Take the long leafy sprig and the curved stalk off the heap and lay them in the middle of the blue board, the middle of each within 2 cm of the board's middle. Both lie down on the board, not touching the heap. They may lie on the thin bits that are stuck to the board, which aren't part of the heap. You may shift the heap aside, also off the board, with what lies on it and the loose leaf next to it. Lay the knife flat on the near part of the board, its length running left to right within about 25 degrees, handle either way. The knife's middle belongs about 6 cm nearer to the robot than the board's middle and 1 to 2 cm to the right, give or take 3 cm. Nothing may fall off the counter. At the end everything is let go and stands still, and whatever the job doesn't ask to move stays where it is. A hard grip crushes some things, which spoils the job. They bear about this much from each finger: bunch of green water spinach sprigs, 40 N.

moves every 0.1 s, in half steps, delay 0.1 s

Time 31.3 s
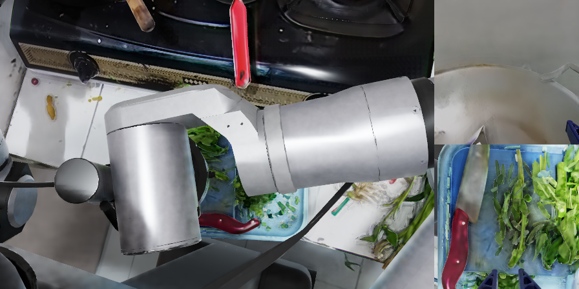C576 R453659259476597500493498600018e530581259 L419621362537528589592500462104e379643254

done
